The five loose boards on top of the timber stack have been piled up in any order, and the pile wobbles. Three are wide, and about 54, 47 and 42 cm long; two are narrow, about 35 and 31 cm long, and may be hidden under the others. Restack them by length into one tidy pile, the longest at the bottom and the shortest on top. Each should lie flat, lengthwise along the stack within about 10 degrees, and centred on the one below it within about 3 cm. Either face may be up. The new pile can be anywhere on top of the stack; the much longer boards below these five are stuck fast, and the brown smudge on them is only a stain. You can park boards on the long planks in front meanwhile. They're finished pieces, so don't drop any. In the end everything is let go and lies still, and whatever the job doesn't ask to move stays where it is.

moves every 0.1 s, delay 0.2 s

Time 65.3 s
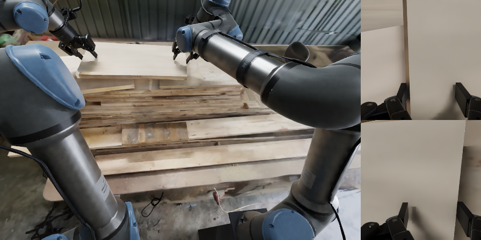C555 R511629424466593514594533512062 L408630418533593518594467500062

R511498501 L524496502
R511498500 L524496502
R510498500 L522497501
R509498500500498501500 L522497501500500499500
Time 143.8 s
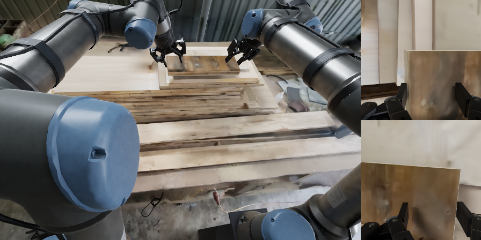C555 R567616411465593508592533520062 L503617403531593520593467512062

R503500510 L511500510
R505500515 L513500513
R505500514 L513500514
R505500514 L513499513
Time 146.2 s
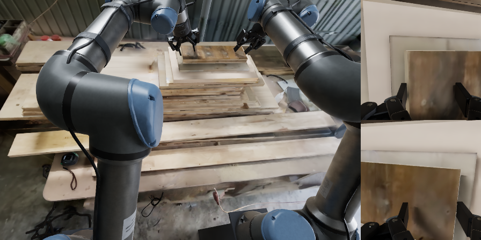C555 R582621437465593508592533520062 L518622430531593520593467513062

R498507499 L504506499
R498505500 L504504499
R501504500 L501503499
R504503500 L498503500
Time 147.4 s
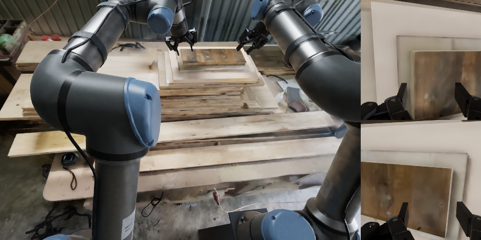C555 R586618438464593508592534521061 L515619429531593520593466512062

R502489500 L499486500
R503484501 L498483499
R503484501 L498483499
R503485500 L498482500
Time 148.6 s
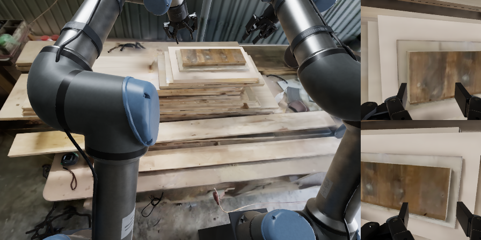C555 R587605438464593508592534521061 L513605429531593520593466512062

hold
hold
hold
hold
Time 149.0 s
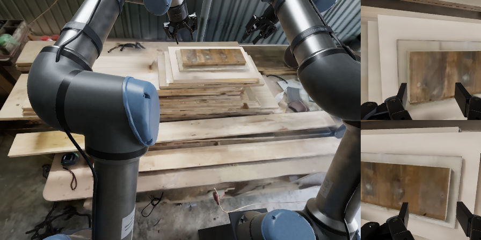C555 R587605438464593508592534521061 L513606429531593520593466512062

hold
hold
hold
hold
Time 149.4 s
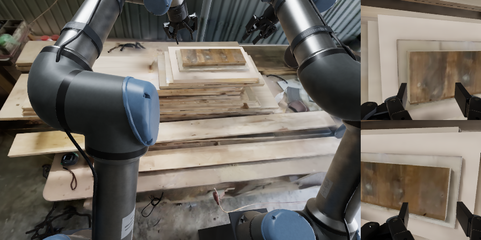C555 R587605438464593508592534521061 L513606429531593520593466512062

hold
hold
hold
hold
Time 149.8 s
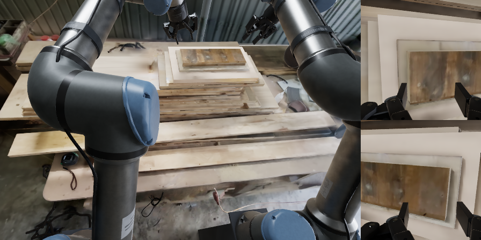C555 R588605438464593508592534521061 L513606429531593520593466512062

done
